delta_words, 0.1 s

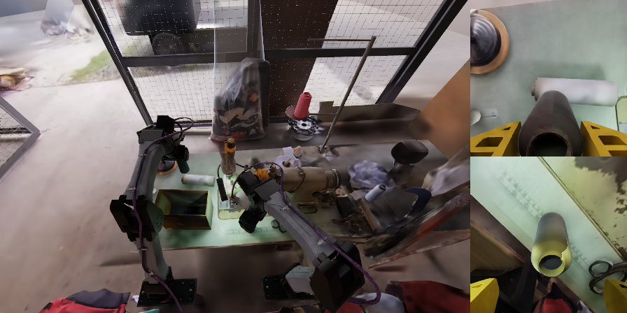R 58 709 276, -10 99 7, 62 0 79, 70. L -258 627 523, 2 91 42, 100 -1 -4, 39. Camera 1196, -1 77 64, 100 2 0

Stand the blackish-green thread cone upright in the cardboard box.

R right 0 tipaway 0 close 1 L left 8 up 42 near 47 tipaway 2 ccw 2 close 39
